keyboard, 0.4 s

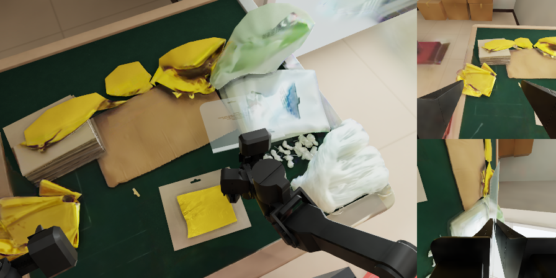R 70 655 332, -28 33 90, -7 -94 33, 0. L -306 494 82, -35 63 69, 89 0 46, 86. Camera 787, -1 88 47, 100 2 0

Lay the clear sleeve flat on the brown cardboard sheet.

R> a89 r3 s12 k5 q14 l2 x1
